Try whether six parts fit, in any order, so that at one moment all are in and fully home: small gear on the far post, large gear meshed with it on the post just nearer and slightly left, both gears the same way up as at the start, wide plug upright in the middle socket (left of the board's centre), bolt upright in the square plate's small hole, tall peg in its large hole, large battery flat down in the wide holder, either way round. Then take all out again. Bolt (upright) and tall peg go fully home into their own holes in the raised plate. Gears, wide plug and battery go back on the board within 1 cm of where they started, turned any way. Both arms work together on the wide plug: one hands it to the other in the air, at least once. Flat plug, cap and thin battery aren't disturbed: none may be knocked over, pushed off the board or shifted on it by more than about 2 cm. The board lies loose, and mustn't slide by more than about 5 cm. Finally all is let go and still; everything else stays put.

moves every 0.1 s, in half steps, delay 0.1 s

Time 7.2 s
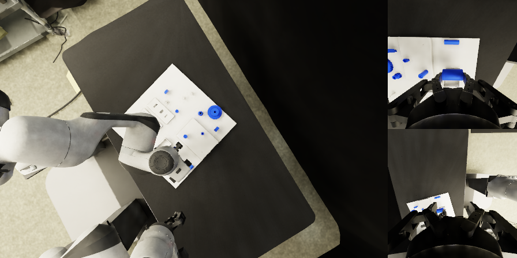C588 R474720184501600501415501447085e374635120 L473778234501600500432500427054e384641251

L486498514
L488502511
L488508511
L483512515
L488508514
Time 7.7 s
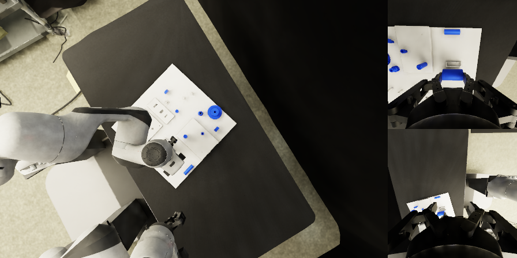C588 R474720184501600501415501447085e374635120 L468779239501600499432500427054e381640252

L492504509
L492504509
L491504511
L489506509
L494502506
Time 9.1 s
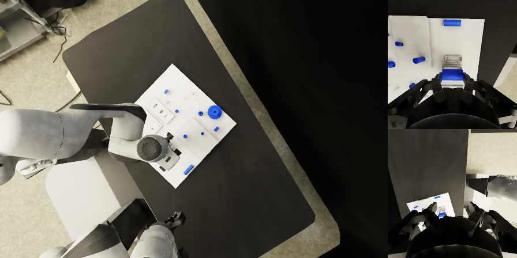C588 R474720184501600501415501447085e374635120 L465782242501600499432500427054e381639253

L503512502
L505508503
L505508503
L504508501
L503508499
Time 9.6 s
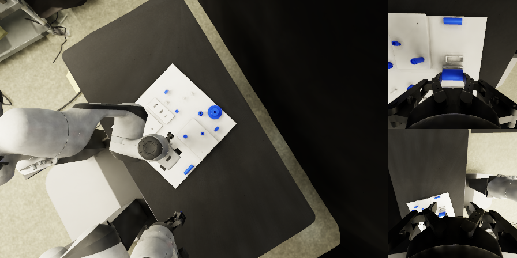C588 R474720184501600501415501447085e374635120 L465784243501600499432500427054e382641253

L502510501
L502512501
L503514499
L503510499
L502504501
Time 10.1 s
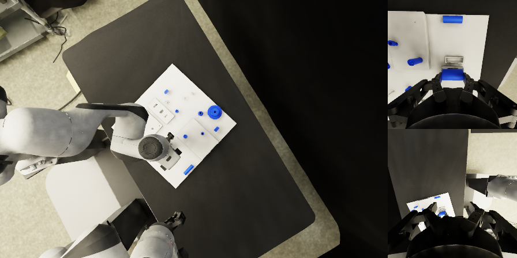C588 R474720184501600501415501447085e374635120 L465786242501600499432500427054e384642254

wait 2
L502504501
L502508501
L501508498498500499514
L500506500498500499514
L500502500500500500514
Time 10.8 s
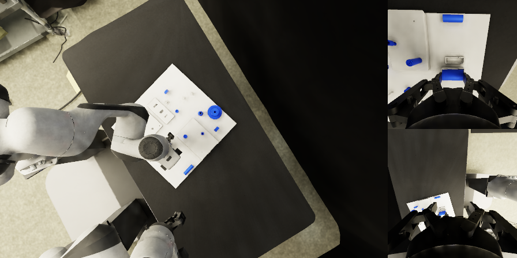C588 R474720184501600501415501447085e374635120 L466787243501600499432500427057e385642254

L500502500499500502508
L501486498
L501470498
L522456507500514500500
L542452513500528500500
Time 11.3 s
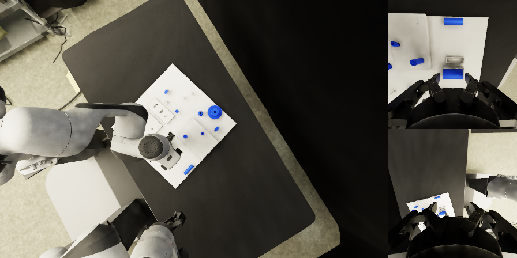C588 R474720184501600501415501447085e374635120 L467784243501600498430500428067e384642254

L560470521499530502500
L565488522501530503500
L545502511499520502500
L549500513500520500500
L554496520500528500500
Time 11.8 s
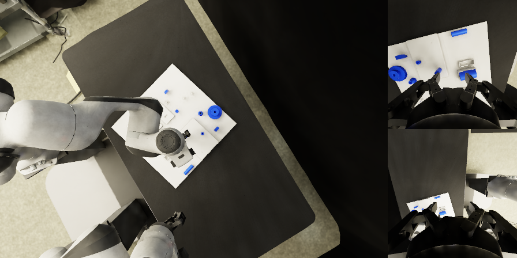C588 R474720184501600501415501447085e374635120 L480778247501600498415500447067e387644257

L548498518502520501500
L549504516501520503460
L555504515500526500460
L550500515500518500462
L544506517502516501472
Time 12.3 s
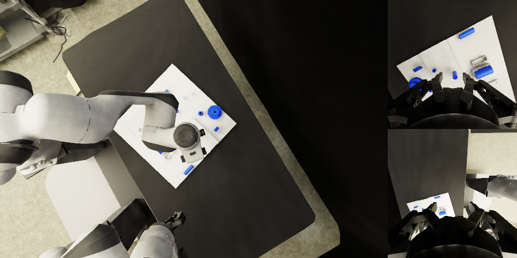C588 R474720184501600501415501447085e374635120 L493778251501600498406500467051e394651260

L538508511502520501481
L544506513500518500490
L531506511499512502500
L520508506
L516510506
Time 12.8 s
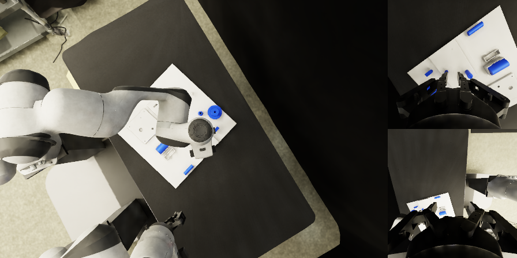C588 R474720184501600501415501447085e374635120 L502780254500600498402500480027e399658263

L516514506
L513514506
L511510505
L512508503
L512510503
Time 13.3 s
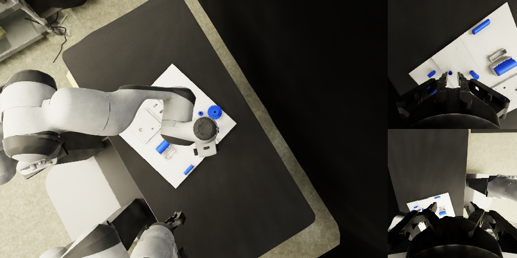C588 R474720184501600501415501447085e374635120 L506782255500600497402499480027e402661264

L509508504
L505506503
hold
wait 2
L500512500
L500524500
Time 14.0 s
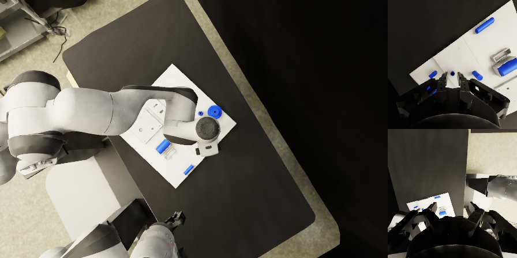C588 R474720184501600501415501447085e374635120 L507784256500600498402499480027e403663264

L500524500
L502514501
L502502501503500499473
L502500501503500499473
L500500500501500498476
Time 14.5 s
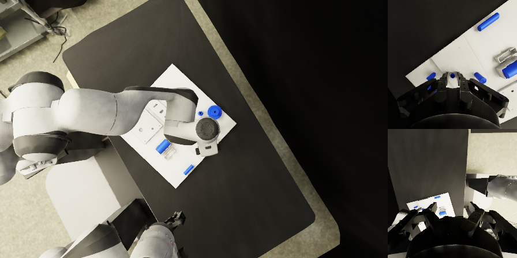C588 R474720184501600501415501447085e374635120 L507788256500600498402499480019e405665264

L500500500500498500485
L499500502500498500489
L500500500500500500489
L500486500500500500489
L500470500
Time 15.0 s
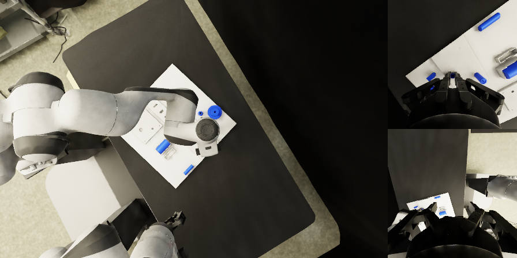C588 R474720184501600501415501447085e374635120 L507787256500600499402500480011e404664263

L494450501501500498490
L490442501501500496490
L453446502500500493490
L423450504498500492490
L410468505499500490490
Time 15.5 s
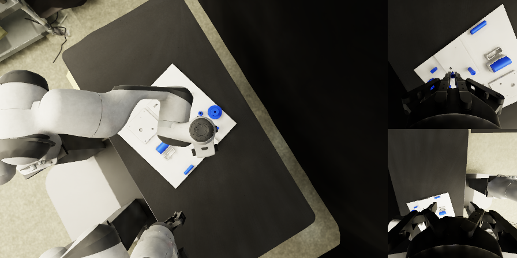C588 R474720184501600501415501447085e374635120 L502775256503600500402503480011e397655262

L420484504501500491490
L431498499500500493490
L430500501500500493490
L428496507500500493490
L427498504500500493490
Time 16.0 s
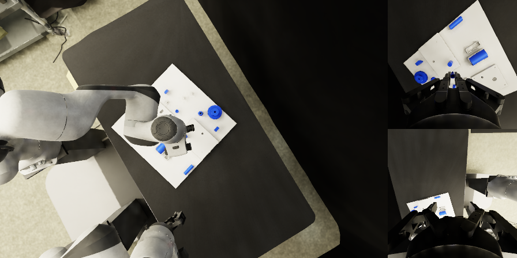C588 R474720184501600501415501447085e374635120 L483772258510599501402510480011e382641259

L430502501500500493490
L428504503501500491490
L427504504501500491490
L430516504500500493490
L440522503
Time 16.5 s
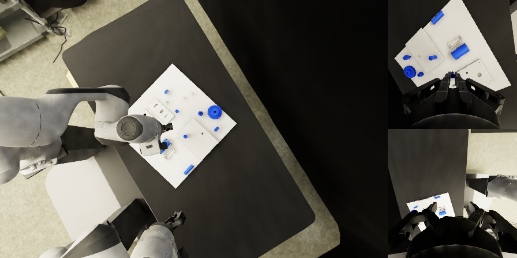C588 R474720184501600501415501447085e374635120 L464773259517599502403517481011e370635255

L453526502501500496490
L463518504
L476518503
L488522499
L498522499
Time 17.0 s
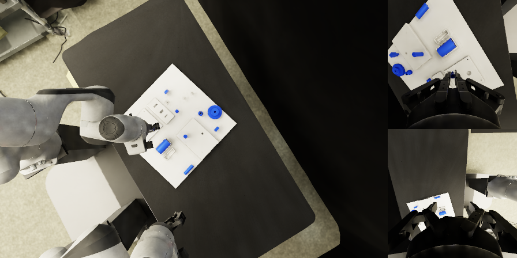C588 R474720184501600501415501447085e374635120 L454778260519598502404519481011e368633254

L496520499
L497514501
L496514499
L496516499
L496516499
